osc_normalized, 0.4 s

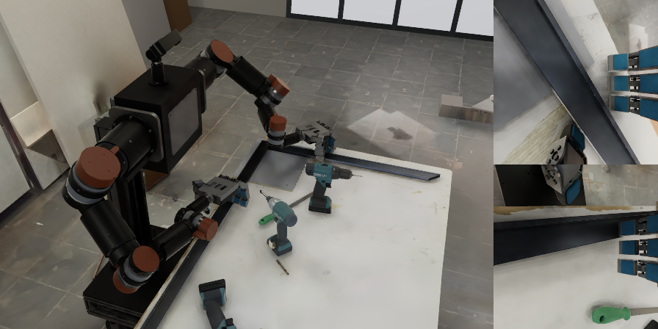R 237 -60 38, 0 1 -100, -71 -70 0, 84, tips -100 -51 144, -127 -152 145, -100 -170 142, -71 -184 139. L 530 464 16, 0 3 -100, 6 100 3, 57, tips -101 60 139, -110 132 141, -82 147 140, -51 155 133. Camera 871 -1475 1294, -28 78 -56, 94 34 0

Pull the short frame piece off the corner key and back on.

[0.000, 0.000, 0.000, 0.000, 0.000, 0.000, -0.23, 0.000, 0.000, 0.000, 0.000, 0.000, 0.000, 0.000, 0.000, 0.000, 0.000, 0.000, 0.000, 0.000, -0.001, 0.019, 0.000, 0.000, 0.000, 0.35, -0.001, 0.008, -0.004, 0.034, -0.054, -0.017, 0.033, -0.056, -0.019, 0.031, -0.058, -0.027]
